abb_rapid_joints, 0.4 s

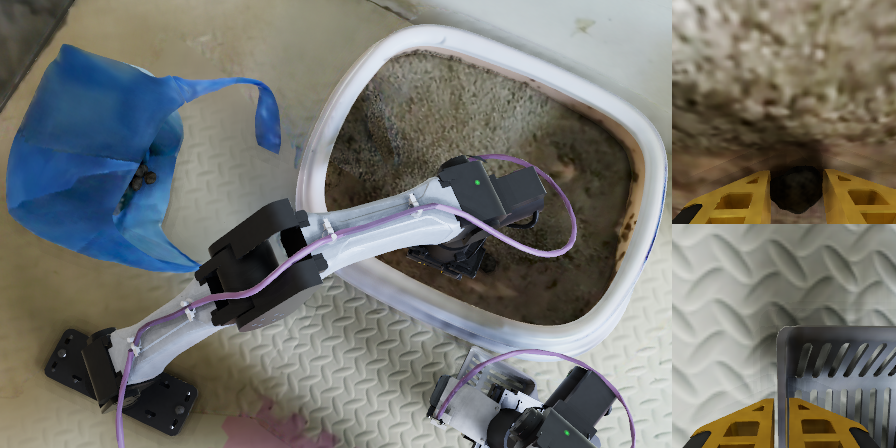R joints -17 65 27 -52 -22 -107, 151 -212 27, 11 36 -93, 99 -4 11, 3. L joints -43 137 116 -72 2 -43, 324 -85 24, -7 1 -100, 0 -100 -1, 21. Camera 39 -65 1136, 24 11 -97, 41 -91 0
T_ROB_R: MoveAbsJ [-17.5,64.6,27.1,-52.4,-22.2,-106.5], vmax, fine, tool0;
T_ROB_R: g_MoveTo 2.9;
T_ROB_L: MoveAbsJ [-43.1,137.4,116.3,-72.0,2.4,-43.3], vmax, fine, tool0;
T_ROB_L: g_MoveTo 21.2;

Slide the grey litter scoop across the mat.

T_ROB_R: MoveAbsJ [-6.2,58.2,25.9,-51.9,-20.8,-89.3], vmax, fine, tool0;
T_ROB_R: g_MoveTo 0.0;
T_ROB_L: MoveAbsJ [-43.1,137.1,122.5,-79.9,2.4,-43.3], vmax, fine, tool0;
T_ROB_L: g_MoveTo 16.8;
